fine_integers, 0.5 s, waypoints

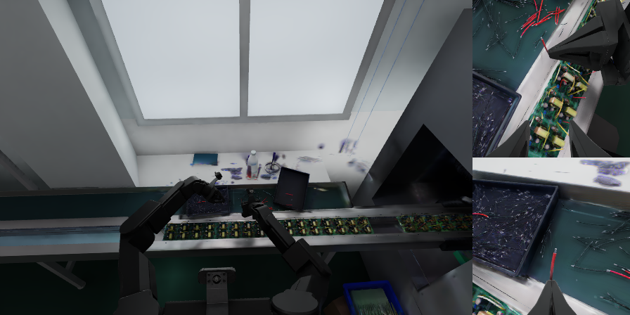R 571 -93 90, 66 48 -58, 42 -87 -24, 0. L 561 14 158, -2 -68 -74, -79 -44 43, 32. Camera -109 -54 1141, 70 -1 -72, -3 -100 -2
57118,-9325,9022,-24428,-4054,-11529,1,56116,1351,15804,21832,-10760,3911,3177

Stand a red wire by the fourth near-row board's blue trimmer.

55213,-6263,8622,-19773,-10892,-12448,0,56033,1387,15780,21791,-10801,3919,3294
